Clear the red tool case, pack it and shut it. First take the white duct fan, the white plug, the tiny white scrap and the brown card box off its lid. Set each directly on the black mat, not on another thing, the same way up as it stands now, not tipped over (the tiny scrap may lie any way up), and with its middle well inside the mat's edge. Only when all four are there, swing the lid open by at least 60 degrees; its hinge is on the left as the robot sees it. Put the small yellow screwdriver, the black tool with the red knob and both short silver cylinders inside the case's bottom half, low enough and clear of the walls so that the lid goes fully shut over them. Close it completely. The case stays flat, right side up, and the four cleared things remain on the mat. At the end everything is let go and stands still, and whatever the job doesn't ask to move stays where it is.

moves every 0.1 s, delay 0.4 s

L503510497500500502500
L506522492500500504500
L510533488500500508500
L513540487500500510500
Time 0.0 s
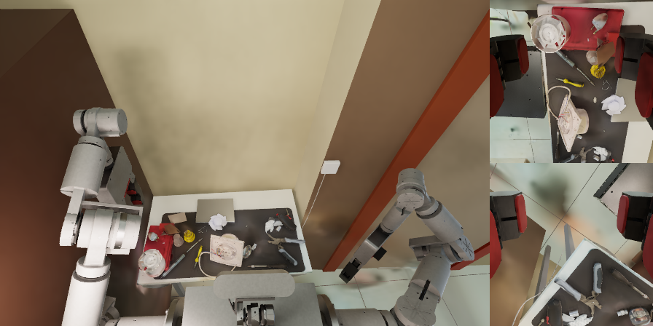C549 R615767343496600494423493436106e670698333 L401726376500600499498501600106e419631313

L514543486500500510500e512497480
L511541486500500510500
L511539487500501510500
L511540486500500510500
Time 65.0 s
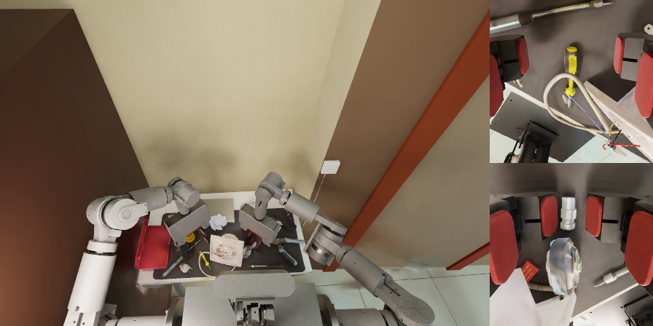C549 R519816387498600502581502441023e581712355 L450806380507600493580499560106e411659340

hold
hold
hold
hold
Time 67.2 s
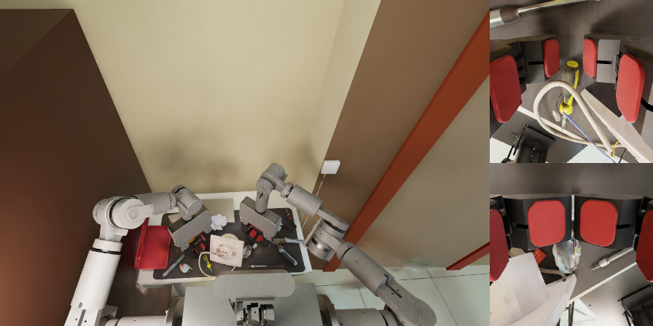C549 R519805388498600501581502441001e580705355 L452815380507600494579498561031e413663342

hold
hold
hold
hold
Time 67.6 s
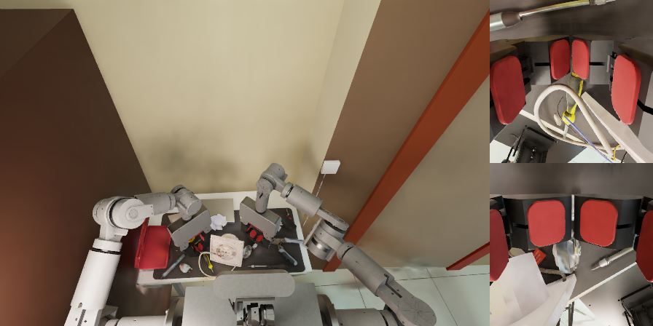C549 R519805388498600501581502441001e580705355 L452816380507600494579498561003e413663342

hold
R500498500500500500540 L497486502500500501540
R500497500500500500540 L495472505500500502540
R500498500500500500540 L489459503502503504540
R500499500500500500540 L485451499504505505540
R500500500500500500540 L482462486506510505540
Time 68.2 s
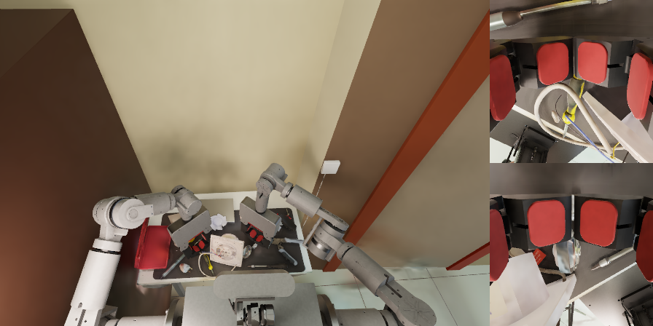C549 R519805388498600501581502441013e580705355 L452815379507600493579499561012e413662341

R500500500500500500529 L481476476509515505527
R500500500500500500515 L487484471510517504511
L496488471510517503500e500468461
L510496469509520501500e504476466
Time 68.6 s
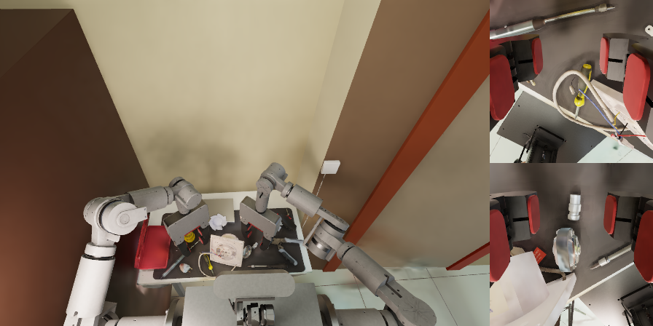C549 R519804388498600501581502441087e581704355 L447799379501600497583501556088e413652334

L520503467508522499500
L530511473506520499500
L536516480505517499500
L531514489503511498500
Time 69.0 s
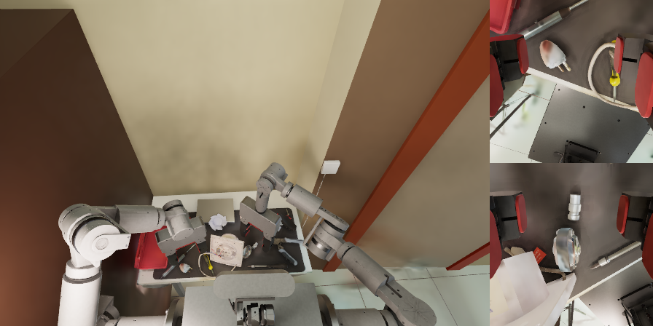C549 R519804388498600501581502441106e581704355 L444794365496599510594501534106e415637319

L521511496502506499500e513506505
L510506500e503505508
L503502499
hold
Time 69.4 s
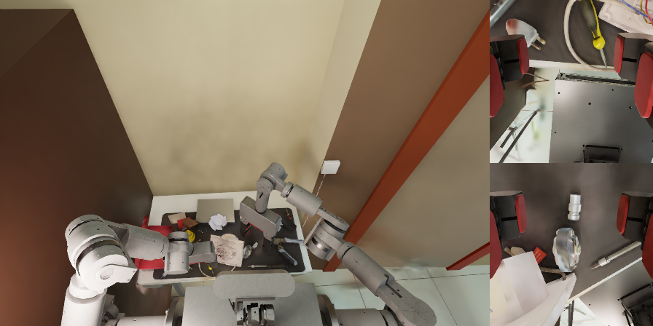C549 R519804388498600501581502441106e581704355 L457798355502598518600497508106e424633310

hold
hold
hold
L495500506499511501500
